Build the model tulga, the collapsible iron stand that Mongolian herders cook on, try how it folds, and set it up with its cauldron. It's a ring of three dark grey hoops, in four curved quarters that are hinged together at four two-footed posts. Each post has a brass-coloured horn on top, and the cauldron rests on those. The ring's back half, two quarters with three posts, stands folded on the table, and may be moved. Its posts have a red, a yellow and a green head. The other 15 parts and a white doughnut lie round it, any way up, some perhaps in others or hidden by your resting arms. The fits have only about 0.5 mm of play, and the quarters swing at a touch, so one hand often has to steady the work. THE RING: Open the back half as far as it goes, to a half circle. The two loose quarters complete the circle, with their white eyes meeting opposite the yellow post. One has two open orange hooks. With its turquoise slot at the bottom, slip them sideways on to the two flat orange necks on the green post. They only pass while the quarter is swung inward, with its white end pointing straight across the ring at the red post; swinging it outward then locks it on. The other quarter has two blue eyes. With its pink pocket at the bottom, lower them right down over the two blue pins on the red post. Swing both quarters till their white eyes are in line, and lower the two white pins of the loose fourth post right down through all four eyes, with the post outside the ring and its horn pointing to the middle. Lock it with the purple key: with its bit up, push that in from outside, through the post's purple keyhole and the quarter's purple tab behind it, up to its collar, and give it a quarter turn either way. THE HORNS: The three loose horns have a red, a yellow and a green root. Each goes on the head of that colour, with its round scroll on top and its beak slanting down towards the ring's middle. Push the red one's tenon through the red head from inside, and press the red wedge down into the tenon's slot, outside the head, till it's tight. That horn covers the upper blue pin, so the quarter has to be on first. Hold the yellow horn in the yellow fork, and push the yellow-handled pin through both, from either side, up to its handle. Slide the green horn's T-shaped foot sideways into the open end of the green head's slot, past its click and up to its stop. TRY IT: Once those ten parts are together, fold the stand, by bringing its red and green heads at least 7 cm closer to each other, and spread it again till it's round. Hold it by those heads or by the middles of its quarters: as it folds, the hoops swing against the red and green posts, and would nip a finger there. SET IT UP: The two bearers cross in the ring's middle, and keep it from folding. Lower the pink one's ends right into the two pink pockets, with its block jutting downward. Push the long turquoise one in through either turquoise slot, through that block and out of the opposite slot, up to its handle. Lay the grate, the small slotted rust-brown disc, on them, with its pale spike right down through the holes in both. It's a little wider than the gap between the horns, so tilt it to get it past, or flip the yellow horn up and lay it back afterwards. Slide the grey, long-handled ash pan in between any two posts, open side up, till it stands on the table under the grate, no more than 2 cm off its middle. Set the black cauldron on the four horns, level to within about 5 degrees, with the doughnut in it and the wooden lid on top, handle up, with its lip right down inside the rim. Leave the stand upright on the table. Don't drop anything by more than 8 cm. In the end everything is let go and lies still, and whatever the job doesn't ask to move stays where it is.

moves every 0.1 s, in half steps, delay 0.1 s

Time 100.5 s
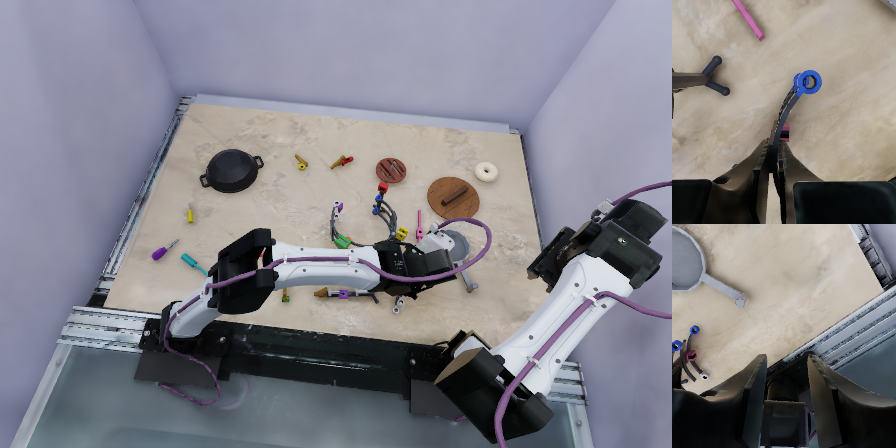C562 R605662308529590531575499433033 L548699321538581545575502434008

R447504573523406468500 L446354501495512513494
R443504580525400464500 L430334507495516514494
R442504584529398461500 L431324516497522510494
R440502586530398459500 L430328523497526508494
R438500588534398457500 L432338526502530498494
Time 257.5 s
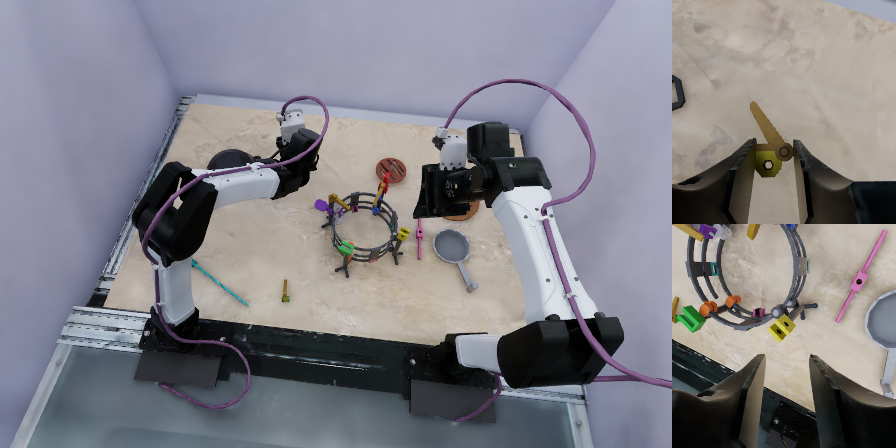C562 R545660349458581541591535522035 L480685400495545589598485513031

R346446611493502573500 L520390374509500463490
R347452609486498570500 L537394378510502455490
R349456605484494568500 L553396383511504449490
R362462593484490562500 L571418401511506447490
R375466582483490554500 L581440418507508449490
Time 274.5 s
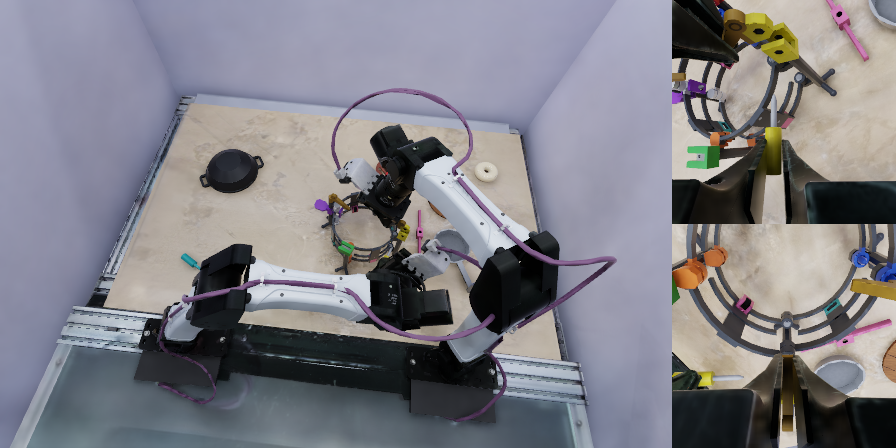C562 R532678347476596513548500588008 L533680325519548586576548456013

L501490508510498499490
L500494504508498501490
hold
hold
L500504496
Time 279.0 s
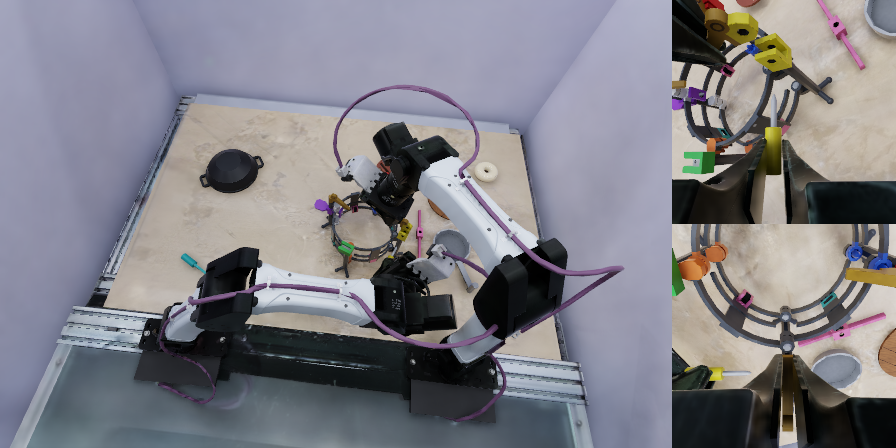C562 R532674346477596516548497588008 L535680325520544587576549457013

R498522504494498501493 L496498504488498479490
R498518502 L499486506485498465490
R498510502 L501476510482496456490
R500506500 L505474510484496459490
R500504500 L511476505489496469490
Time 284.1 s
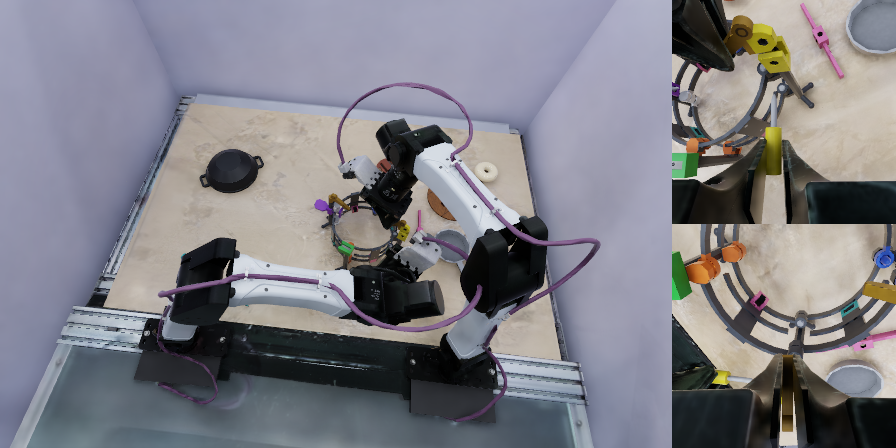C562 R532679346471596499548515587008 L535680325529548583584528454013

R504512502
R504510504
R505510506
R507510505
R505512506504500496493
R503512506508500495493
R502514504509500493493
R502516504513500491493
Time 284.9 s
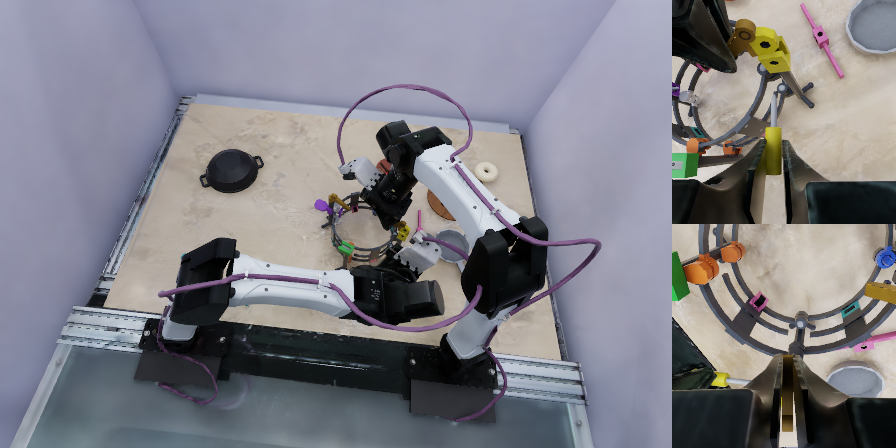C562 R532679346471596501548514587008 L535680325529548583584529454013

R505518506509502489493
R504518504507502489493
R504518504503502492493
R504518504501502492493
R504518504501502492493
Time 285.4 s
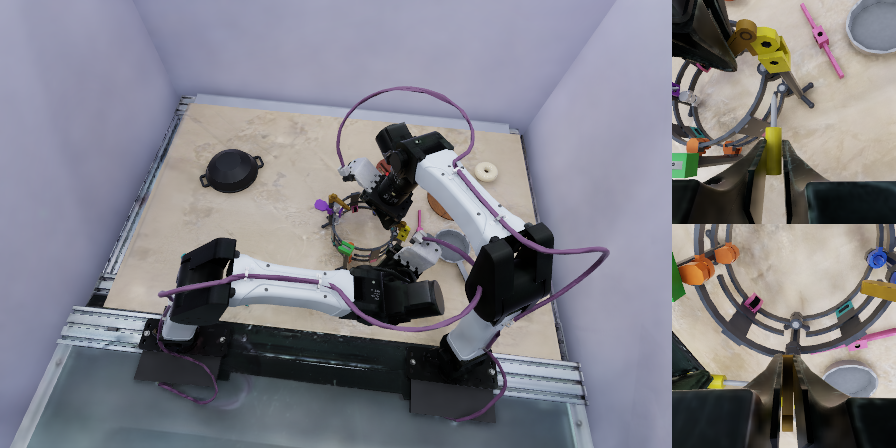C562 R532679346472596505548510587008 L535680325529548583584529454013

R504518504499502492493
R504518504499502494493
R504516504
R502516504
R502516502
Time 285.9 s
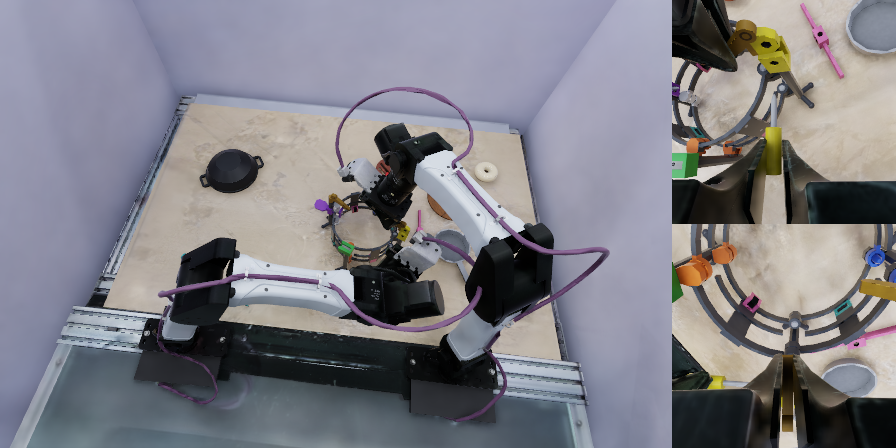C562 R532679346473596506549508587008 L535680325529548583584529454013

R502516502
R502516502
R502516502
R502512502492500501493
R500508500487500507493
R500508502486500505493
R496508500486498505493
R498508500488498505493
R498508500490498505493
R498510502492498505493
R498510504492498505493
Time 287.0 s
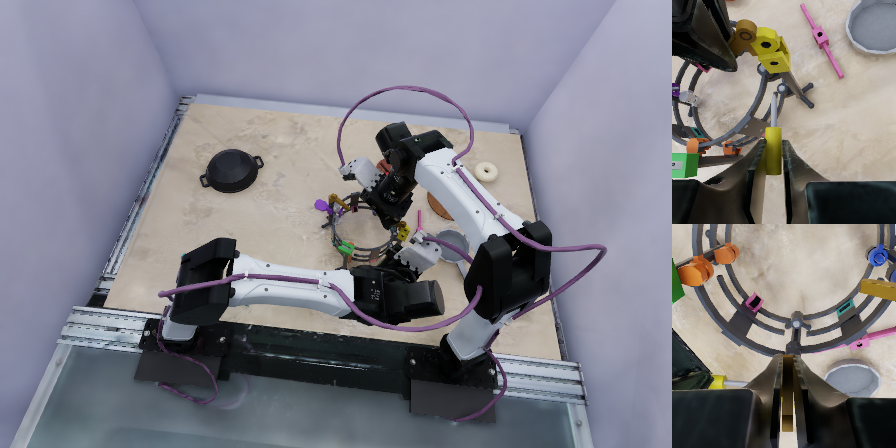C562 R532679347472596503549511586008 L535680325529548583584528454013

R500510504494498503493
R501510506
R501512506500496498493
R498512504502496496493
R498514504506496495493
R498516502509498493493
R500516504507498493493
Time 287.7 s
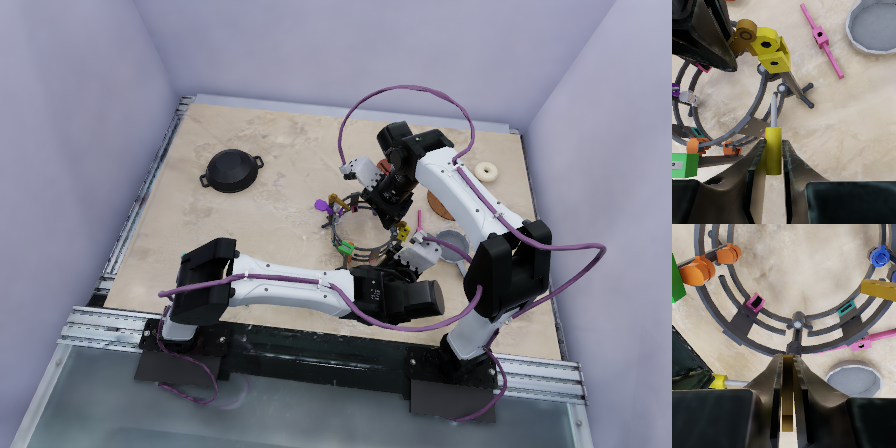C562 R532679347471596503549512586008 L535680325529548583584528454013

R500516504507498493493
R500516504
R500516504
R500516504
R500516504
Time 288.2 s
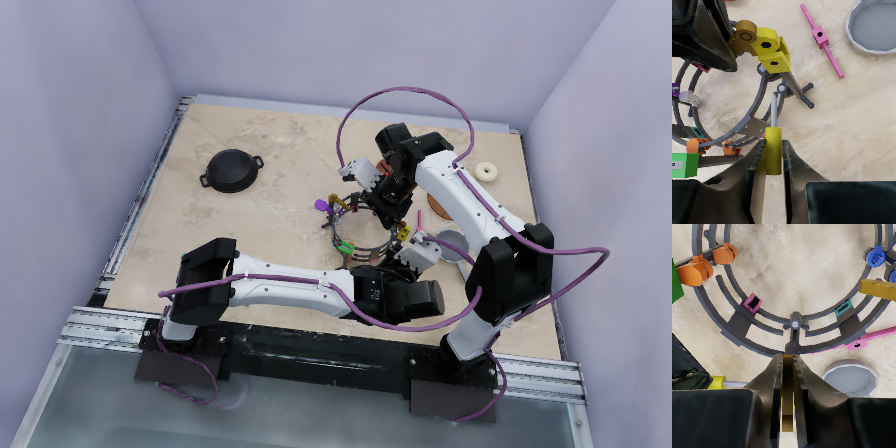C562 R532679346473596505548509587008 L535680325529548583584528454013

R500516504
R500516504
R500516504
R500516504
R500516504
R500516504
R500516504
R500512502494500501493
R500508502486500505493
R500508502488500505493
R496508500488498505493
R496508500492498505493
R498508500494496503493
R498508502494498503493
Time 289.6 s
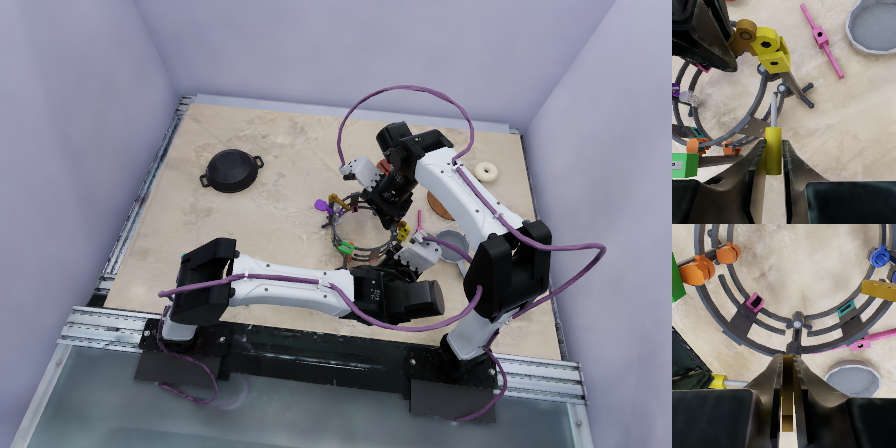C562 R532679346472596503548512587008 L535680325529548583584528454013

R498510504494498503493
R501510506
R501510508500498500493
R501510506504498498493
R499512506506498495493
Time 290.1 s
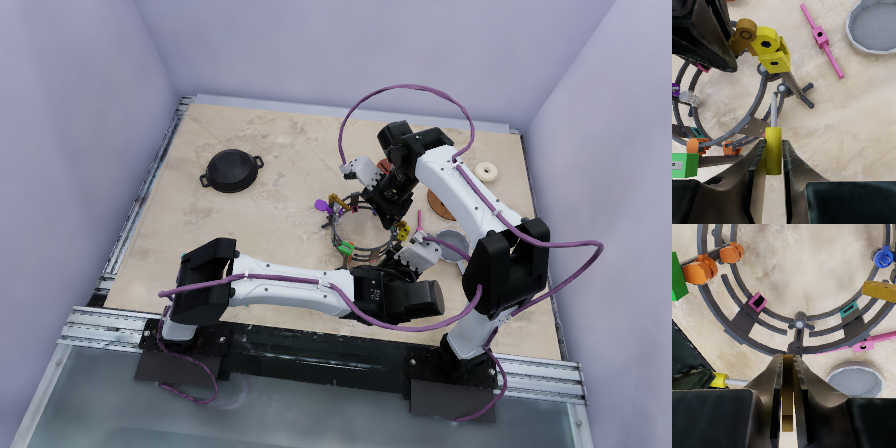C562 R532679346470596500548515586008 L535680325529548583584528454013

R498514504509498493493
R498516504513498493493
R500516504513498493493
R501516506511500493493
R501516506507500493493
R501516506505500493493
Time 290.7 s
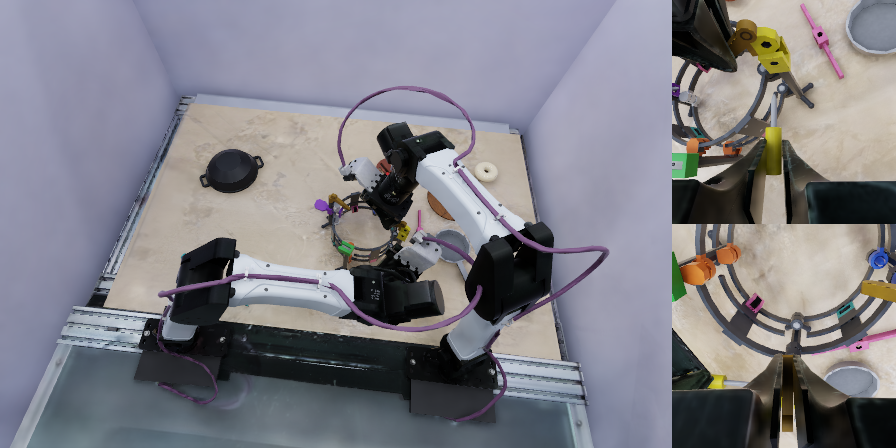C562 R532679346471596504548511587008 L535680325529548583584528454013

R501516506505502493493
R501516506505502493493
R501516506505502493493
R501516506505502493493
R501516506506500495493
R501516506504502496493
R501516506504502496493
R501516506504500496493
R501516506504500496493
R502506504
R502498502502500498493
R502494502496500500493
R500490500490500503493
R496490498492500503493
R496488498494500505493
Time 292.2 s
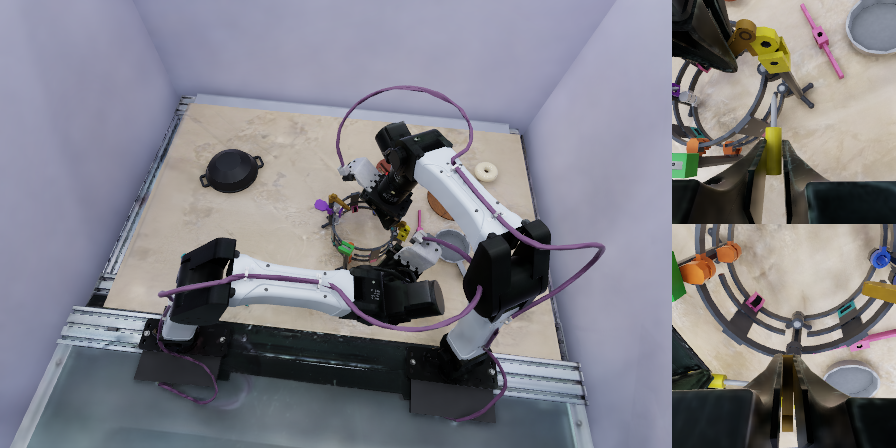C562 R532679347472596501547513587008 L535680325529548583584528454013

R498488496
R498484496
R498482496
R498482498
R498484498
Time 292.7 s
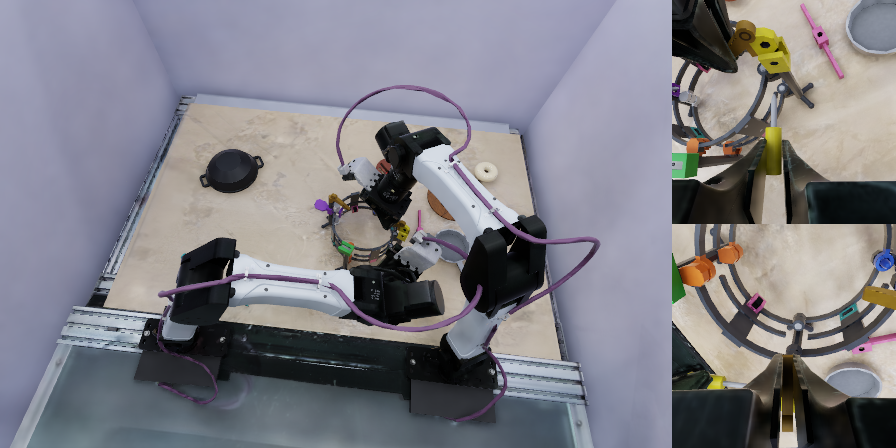C562 R532680347471596500547515587008 L535680325529548583584528454013

R498486498
R500490498
R502492500
R502492502
R502492502
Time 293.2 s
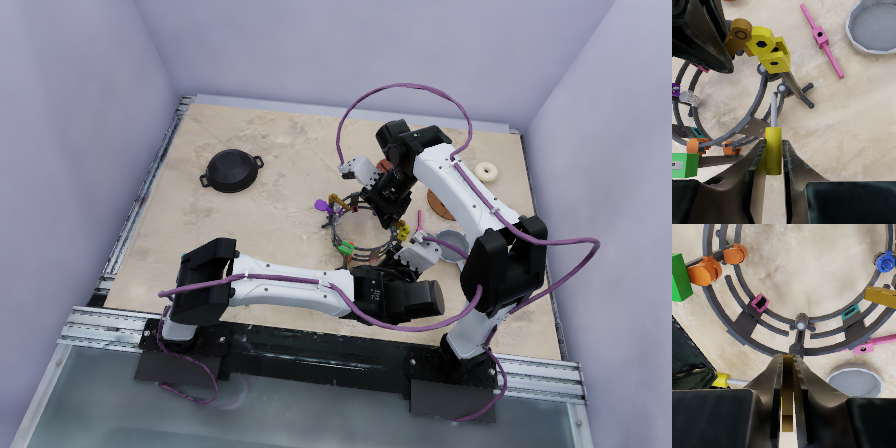C562 R531679347470595499547516587008 L535680325529548583584528454013

R500494500
R500494500
R500494500
R500494500
hold
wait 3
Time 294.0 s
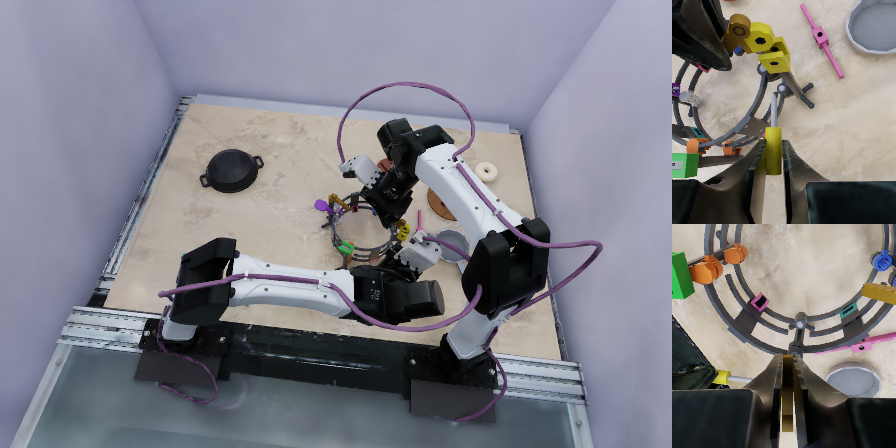C562 R531678346470595500547515587008 L535680325529548583584528454013

hold
R502506500500502498493
R504510498498502496493
R504514498
R504516498
R504518498
R504520498
R504520498
R504522498
R504522498
R506522499
R506522501
R506522503
R508522503500502496493
R509522505
R507524505503502494493
R506524503505502491493
R504524502507502491493
R502522498509502491493
R502518500509502493493
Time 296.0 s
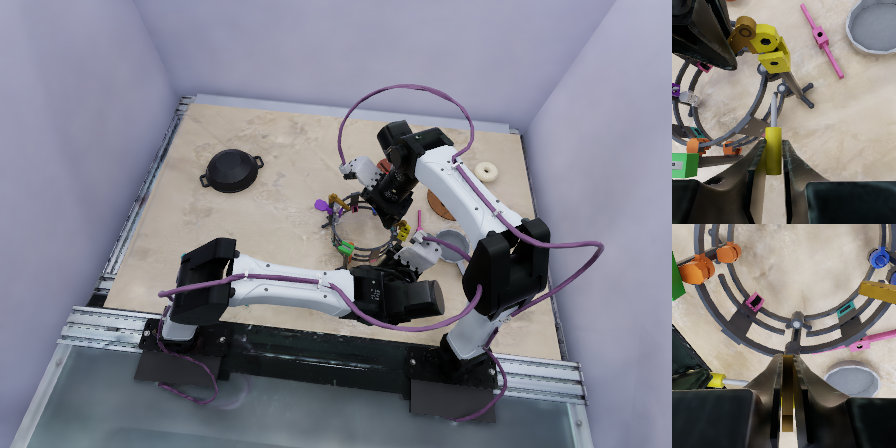C562 R532679347472596503548512587008 L535680325529548583584528454013

R500518502507500493493
R498516504504500496493
R498518502
R498518502
R498516502
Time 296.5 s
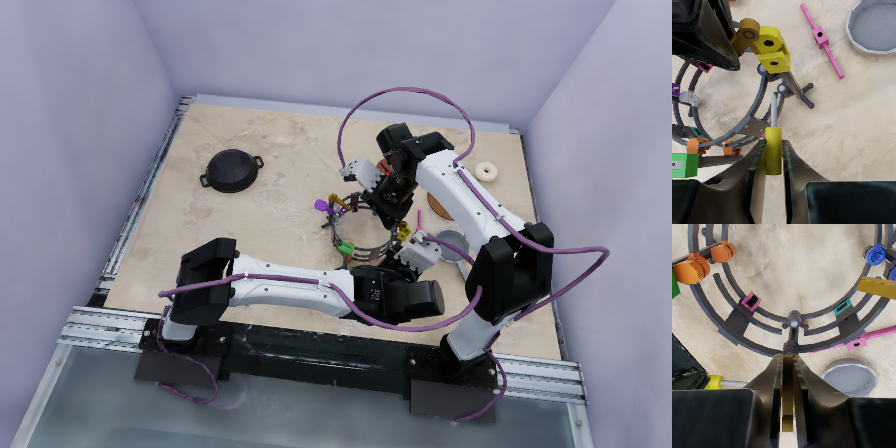C562 R533680347473596505548509587008 L535680325529548583584528454013

R498510502
R498506502
R498504502
R498504502
R498504502
